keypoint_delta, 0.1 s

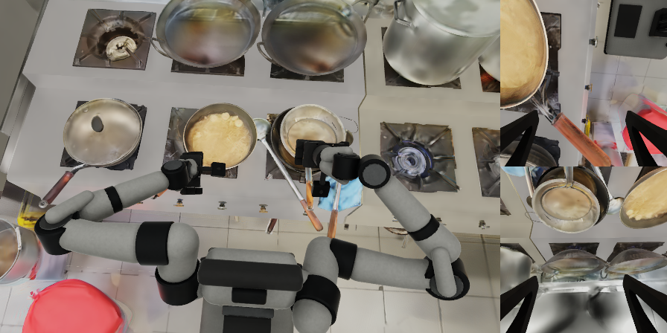R 188 877 374, 1 83 56, -100 -2 5, 89. L -175 1085 360, 7 99 7, 1 7 -100, 90. Camera 1286, 0 94 35, 100 0 0

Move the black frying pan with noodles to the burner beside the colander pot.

L447505504532504529495490515
